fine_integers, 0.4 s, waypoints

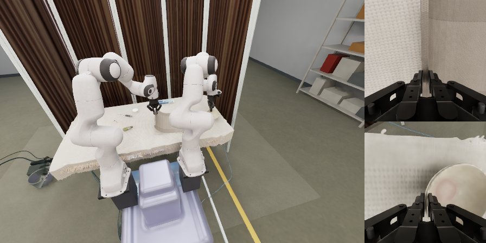R 455 -595 59, -19 1 -98, -98 -1 19, 5. L 458 -70 121, -1 0 -100, -15 -99 0, 10. Camera -645 -38 874, 76 -19 -62, -25 -97 -1
45539,-59550,5875,21271,-21169,-2175,517,45827,-6977,12125,31293,-2429,-144,975

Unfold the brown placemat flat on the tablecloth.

45549,-59532,5872,21266,-21160,-2164,0,44917,3279,6756,31413,169,-64,0
